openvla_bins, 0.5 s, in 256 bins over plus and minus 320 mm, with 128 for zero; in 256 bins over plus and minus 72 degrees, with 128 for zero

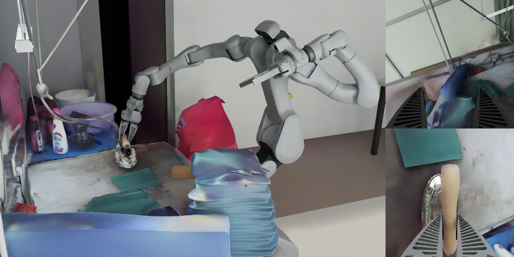R -357 64 2246, -31 92 25, -92 -22 -32, 30. L 200 -162 1543, -87 44 -21, -25 -2 97, 119. Camera 956, 0 -94 -34

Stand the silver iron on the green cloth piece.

138 133 106 128 128 128 0 128 128 128 128 128 128 252
